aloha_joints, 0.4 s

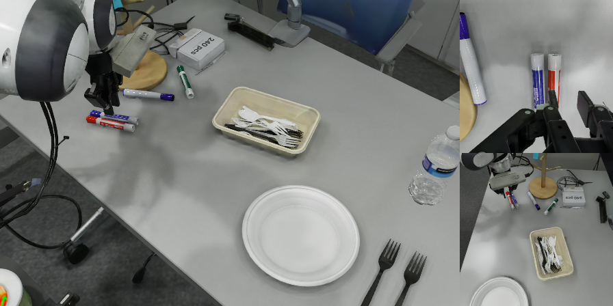R joints 18 44 20 -94 -20 134 -67, 555 392 79, -1 -2 -100, -91 -41 1, 28. Camera 107 -338 841, 50 43 -75, 65 -76 0
[0.312, 0.769, 0.352, -1.647, -0.352, 2.342, -1.165, 0.32]

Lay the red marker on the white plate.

[0.317, 0.839, 0.335, -1.620, -0.359, 2.400, -1.177, 0.31]
